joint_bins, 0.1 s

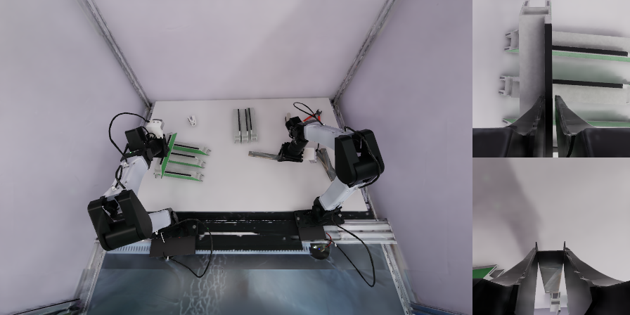R joints 12 96 57 -49 -4 118, 289 -199 52, 1 8 -100, -97 26 1, 26. L joints 13 72 43 -14 18 16, 335 341 137, 76 -15 -64, -19 -98 1, 7. Camera -145 29 852, 49 -1 -87, -7 -100 -3

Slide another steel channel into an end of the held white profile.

128 128 128 128 128 128 0 125 123 125 122 133 132 0
